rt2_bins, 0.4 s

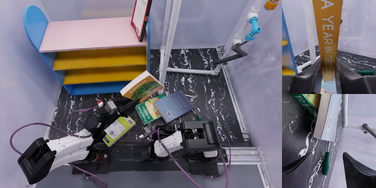R 145 -118 66, 95 -12 -29, 27 -16 95, 55. L 194 56 290, 48 -75 45, -83 -56 -5, 21. Camera -181 18 963, 51 2 -86, 0 -100 -3

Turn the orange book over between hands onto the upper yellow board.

0 128 133 121 128 127 129 111 130 143 135 79 191 147 255
